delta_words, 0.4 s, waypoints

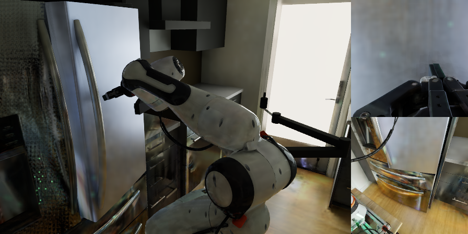R -271 262 942, -83 41 39, -43 0 -90, 0. Camera 789, 0 34 94, 100 0 0

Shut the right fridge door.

R left 25 up 1 away 7 cw 3
